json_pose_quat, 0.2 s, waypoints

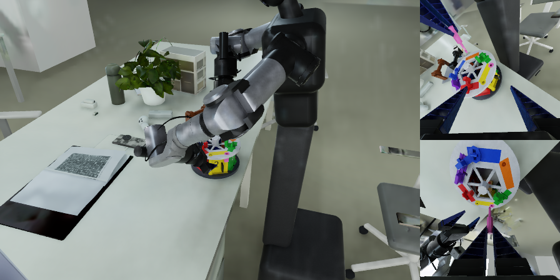R 204 121 235, -11 43 -90, -85 -51 -14, 13. L 238 249 144, -37 -77 -51, -72 59 -37, 102. Camera -52 1177 834, 25 -80 -54, -96 -29 0
{"right": {"position": [0.204, 0.121, 0.235], "rotation": [0.166, -0.855, 0.467, 0.154], "gripper": 0.013}, "left": {"position": [0.238, 0.249, 0.144], "rotation": [0.347, 0.288, -0.821, 0.350], "gripper": 0.102}}

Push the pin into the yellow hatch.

{"right": {"position": [0.188, 0.165, 0.202], "rotation": [0.144, -0.825, 0.506, 0.209], "gripper": 0.000}, "left": {"gripper": 0.103}}
